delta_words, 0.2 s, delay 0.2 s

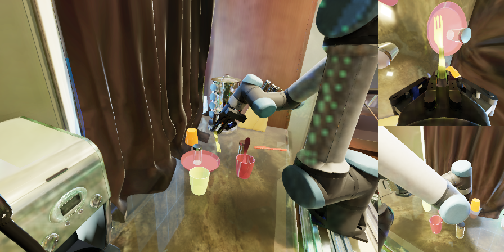R 144 368 839, -44 87 23, -90 -43 -6, 20. Camera 504, 0 39 92, 100 -1 0

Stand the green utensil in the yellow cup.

R left 86 up 62 near 123 tipaway 23 ccw 35 tipleft 10 close 20
